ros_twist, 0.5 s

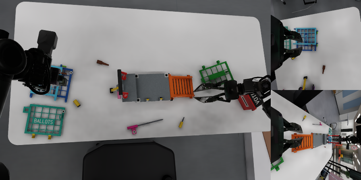R 406 -218 59, -4 85 -53, 100 5 0, 22. L 454 360 61, 5 -2 -100, -14 -99 1, 27. Camera 300 194 843, 15 -18 -97, -3 -98 18

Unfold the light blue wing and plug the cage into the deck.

right_twist: {linear: {x: 0.000, y: 0.000, z: 0.000}, angular: {x: 0.00, y: 0.00, z: 0.00}}
right_gripper: {position: 0.022}
left_twist: {linear: {x: 0.021, y: 0.001, z: -0.001}, angular: {x: 0.01, y: 0.06, z: -0.02}}
left_gripper: {position: 0.028}
